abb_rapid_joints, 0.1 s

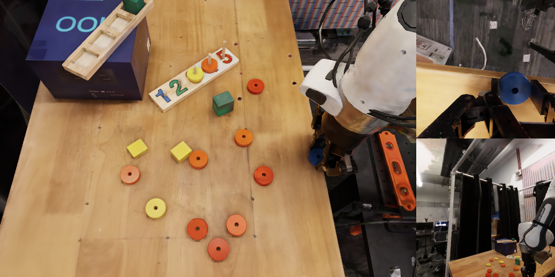R joints 13 -13 -2 -166 -2 154 1, 336 72 12, 0 0 -100, -22 97 0, 36. Camera 530 328 552, 4 -45 -89, -100 -9 0
MoveAbsJ [13.4,-13.1,-1.7,-166.5,-2.0,153.7,0.6], vmax, fine, tool0;
g_MoveTo 36.1;

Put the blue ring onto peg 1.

MoveAbsJ [12.8,-13.7,-2.7,-163.3,-2.2,149.9,-0.4], vmax, fine, tool0;
g_MoveTo 0.6;
